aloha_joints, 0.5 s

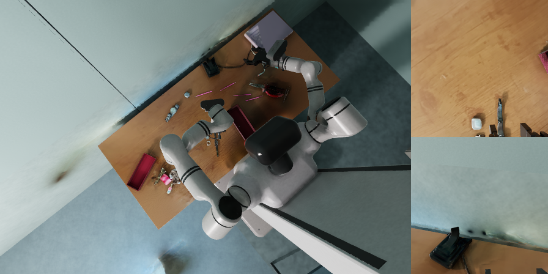R joints -1 119 -59 -96 -127 -63 129, 425 -339 130, 79 19 -58, 25 -97 3, 64. L joints -77 -103 149 84 107 77 -236, 248 26 69, 0 0 -100, -54 -84 0, 38. Camera 118 199 1213, 12 -10 -99, -63 -77 0
[-1.342, -1.790, 2.592, 1.475, 1.867, 1.338, -4.125, 0.59, -0.020, 2.081, -1.035, -1.672, -2.224, -1.106, 2.252, 1.00]

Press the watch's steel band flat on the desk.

done
